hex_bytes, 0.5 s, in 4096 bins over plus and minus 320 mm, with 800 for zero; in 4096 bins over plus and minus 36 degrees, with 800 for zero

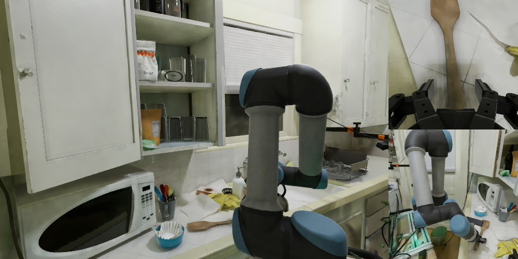R 205 488 919, -63 77 5, -5 -10 99, 57. Camera 526, 0 9 100, 100 3 0

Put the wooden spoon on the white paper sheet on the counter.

83A80A75E8048018023FD
